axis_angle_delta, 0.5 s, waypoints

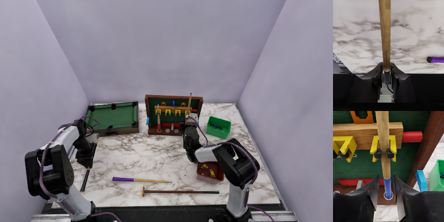R 475 -141 137, 100 -7 -2, -7 -100 -1, 31. L 250 387 64, -7 -1 -100, 3 -100 1, 13. Camera -96 -5 840, 68 -2 -73, -2 -100 1

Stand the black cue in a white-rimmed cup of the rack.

right position: -3.9 0.0 0.1; rotation: -0.37 0.56 0.75 1.1; gripper: 3.2
left position: 2.7 -5.1 5.8; rotation: -0.08 -1.00 0.03 20.1; gripper: 0.0
